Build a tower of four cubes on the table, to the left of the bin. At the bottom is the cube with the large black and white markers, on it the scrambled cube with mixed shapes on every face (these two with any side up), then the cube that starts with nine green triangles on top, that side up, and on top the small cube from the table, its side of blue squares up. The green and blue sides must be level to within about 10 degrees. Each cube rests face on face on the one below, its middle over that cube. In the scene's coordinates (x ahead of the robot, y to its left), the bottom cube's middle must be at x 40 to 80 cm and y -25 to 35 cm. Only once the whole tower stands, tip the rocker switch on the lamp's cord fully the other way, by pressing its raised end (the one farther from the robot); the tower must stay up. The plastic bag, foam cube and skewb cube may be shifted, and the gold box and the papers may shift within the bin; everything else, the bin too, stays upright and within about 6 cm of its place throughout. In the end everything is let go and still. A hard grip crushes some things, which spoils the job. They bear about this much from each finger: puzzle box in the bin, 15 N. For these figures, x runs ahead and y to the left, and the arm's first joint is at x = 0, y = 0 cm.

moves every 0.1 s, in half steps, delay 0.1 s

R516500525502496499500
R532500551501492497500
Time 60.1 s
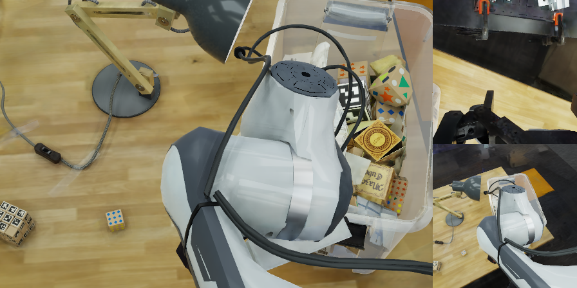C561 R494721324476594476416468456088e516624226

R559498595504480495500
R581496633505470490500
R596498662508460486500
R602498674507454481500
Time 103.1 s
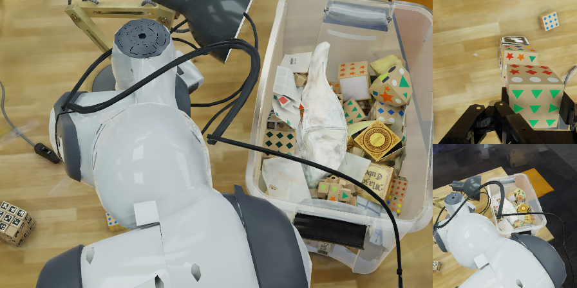C561 R465763391494599509401493514057e484630289

R494516499498508501490
R490492504
R489484505
R490484506
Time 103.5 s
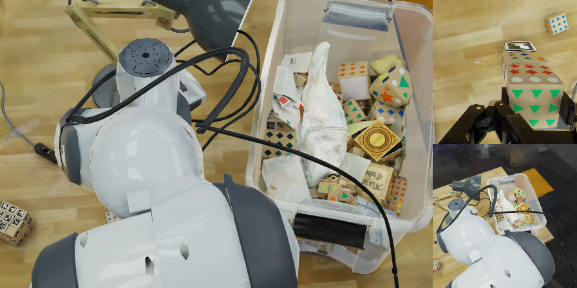C561 R465767390494599509401493515057e483632291

R490484506
R490484506
R493486504
R497490499
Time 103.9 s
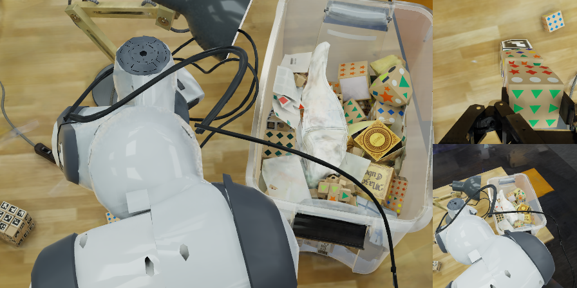C561 R464766391494599510402492517057e483632291

R503494498
R505498497
R503500498
hold
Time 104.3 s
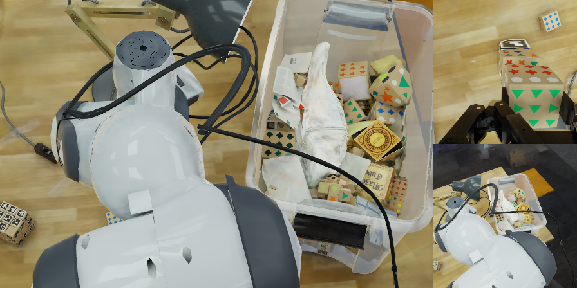C561 R464765391493599509402492518057e483632291

hold
hold
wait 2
R501512502
R499522506502502499490
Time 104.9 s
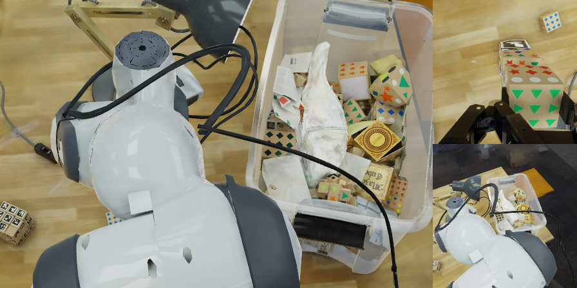C561 R464765391494599509402492517057e483632291

R499530503
R499538503503504498490
R499540503
R502540503
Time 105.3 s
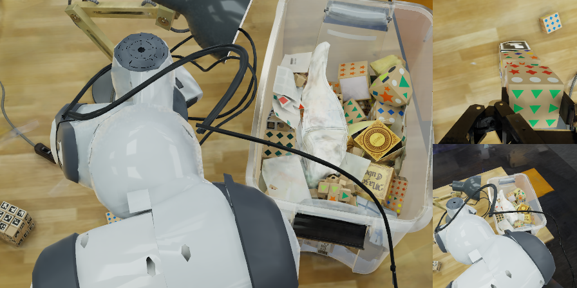C561 R463766390494599508402492518057e483632292

R501534502
R501528502
R502520503
R502516503
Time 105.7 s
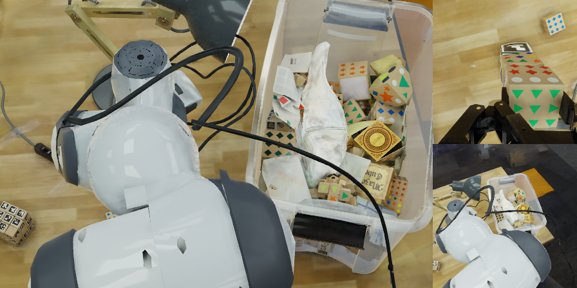C561 R464769390495599509402493518057e482633293

R500516504
R500516504
R502514503
R501512502
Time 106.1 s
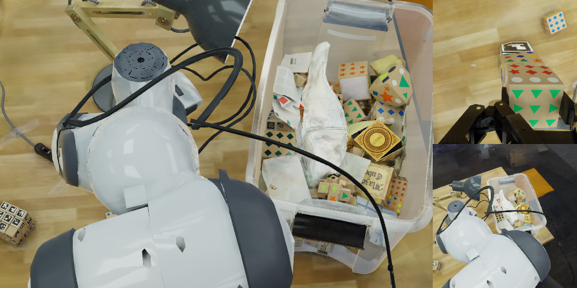C561 R464770390495599510402493518057e482633293

R498506501
hold
hold
hold
R498500501500500500524
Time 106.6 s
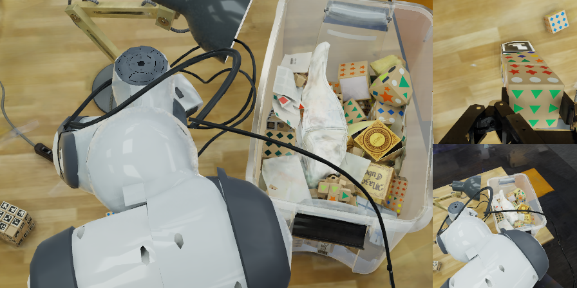C561 R464771390495599510402493519057e482634294

R498500501500500500524
R497498499500500500524
R497498499500500500519
R500468488500500500507
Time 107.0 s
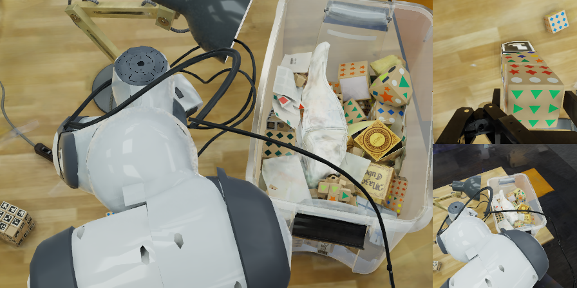C561 R464771390495599510402493519081e482633293

R505440478
R480412456498492497500
R453392433495482496500
R418430414492468491500
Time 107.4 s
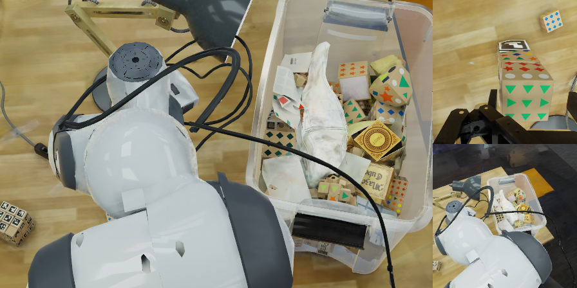C561 R461766390495599511402493517081e482632291

R395478408492456486500
R402554419492450484500
R416612437493446481500
R451648471493450481476
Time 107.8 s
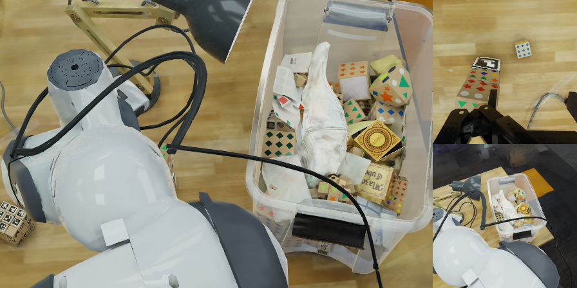C561 R443765376499600506400499494081e478631287

R476666503497452483476
R501646513497466488476
R514618515499478491491
R514566515500486496500
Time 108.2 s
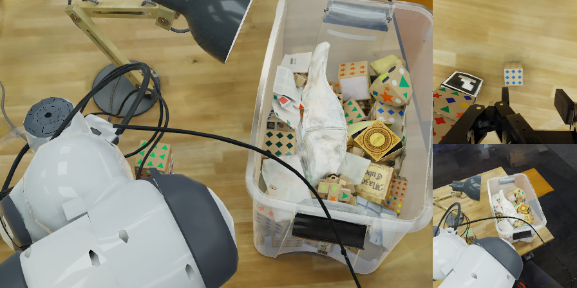C561 R440788373504600504403505478057e470639295

R511524514501490497500
R508496516499492498500
R507486515499492498500
R507486512499492498500
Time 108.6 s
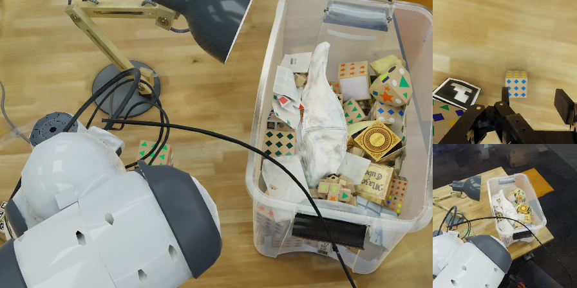C561 R440793374505600505403506476057e468643299

R510488508499492498500
R509490504499494498500
R507492500
R503492498
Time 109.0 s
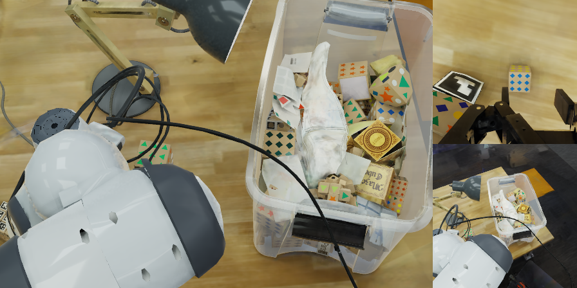C561 R441792375505600505404506474057e469643300

R500492496
R498494497
R500496496
hold
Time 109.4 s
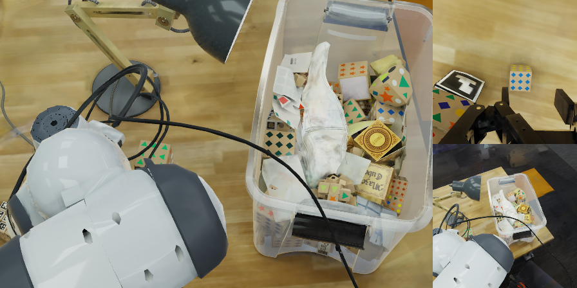C561 R441791375505600505404506473057e469642299

R502502496
R502502496
R502502496
R502502496
R502502496
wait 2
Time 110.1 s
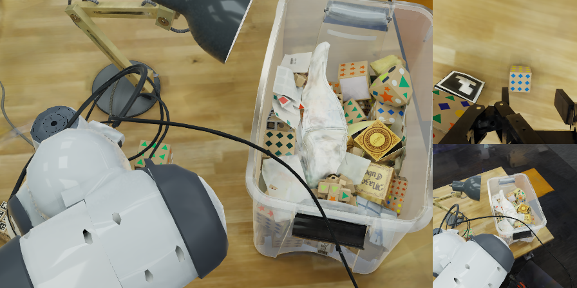C561 R441792375505600505404506473057e469642299

hold
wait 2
R506516513501500502492
R512536523500498504492
R512558523500498504492
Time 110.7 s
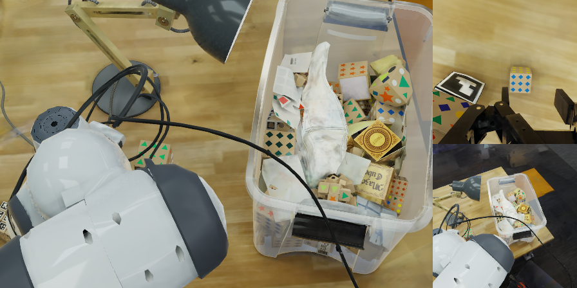C561 R442792375505600505404506473049e469643300

R510580520
R505586511
R497586507
R492564510
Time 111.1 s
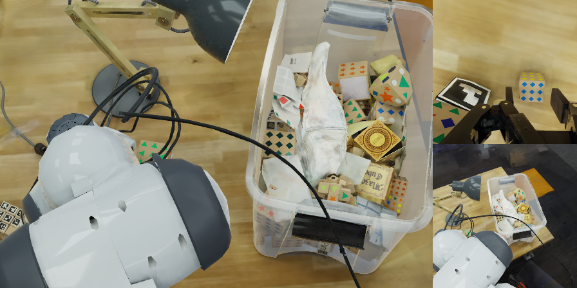C561 R445800375504600505404506473049e469646304

R489544516
R488526519
R489518521
R492514517501500502460
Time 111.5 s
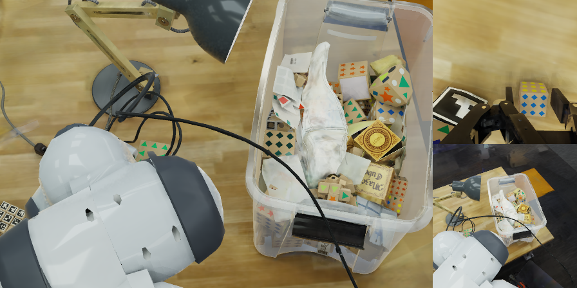C561 R445803375504600505404506472049e468649306

R492514514501500502460
R495514510500500500460
R494514509500500500467
R495516508500500500470
